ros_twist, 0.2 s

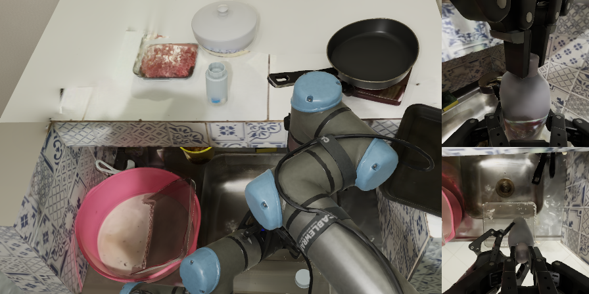R 547 -38 335, 2 2 -100, 0 -100 -2, 22. L 553 -40 247, 64 -64 -41, -71 -70 -3, 61. Camera 19 8 1169, 61 13 -78, 9 -99 -9

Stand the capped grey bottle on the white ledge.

right_twist: {linear: {x: 0.000, y: 0.002, z: -0.015}, angular: {x: 0.00, y: 0.00, z: 0.00}}
right_gripper: {position: 0.000}
left_twist: {linear: {x: -0.001, y: -0.003, z: 0.003}, angular: {x: 0.00, y: 0.00, z: 0.00}}
left_gripper: {position: 0.022}
